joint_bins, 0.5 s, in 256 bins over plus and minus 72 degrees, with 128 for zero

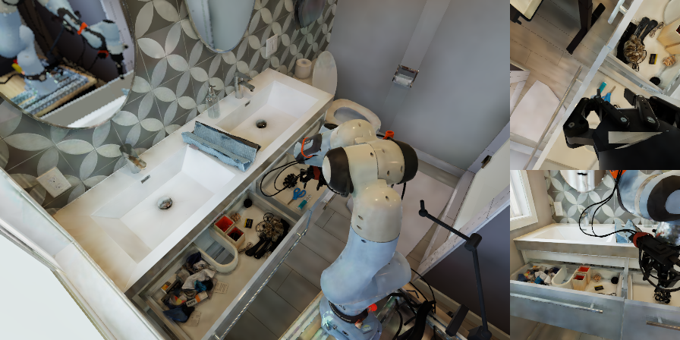R joints -27 18 -12 -128 16 138 -1, 415 -311 -36, -2 15 -99, 75 66 8, 55. Camera -9 426 1043, 48 -43 -76, -67 -74 0

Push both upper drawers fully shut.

118 108 129 97 157 139 37 254
